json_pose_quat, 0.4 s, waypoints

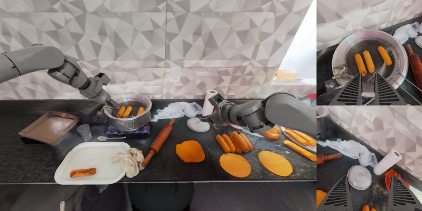R 629 -271 194, 82 -2 -57, 31 -82 47, 118. L 682 273 207, 52 -24 -82, -45 -89 -2, 35. Base. Camera 51 26 620, 84 -1 -54, -1 -100 0
{"right": {"position": [0.629, -0.271, 0.194], "rotation": [0.146, 0.847, 0.259, 0.440], "gripper": 0.118}, "left": {"position": [0.682, 0.273, 0.207], "rotation": [0.060, 0.927, -0.223, 0.294], "gripper": 0.035}, "base": [0.000, 0.000, 0.000]}

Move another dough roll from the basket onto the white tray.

{"right": {"rotation": [0.145, 0.847, 0.260, 0.440], "gripper": 0.119}, "left": {"position": [0.743, 0.231, 0.171], "rotation": [0.002, 0.953, -0.076, 0.292], "gripper": 0.037}}
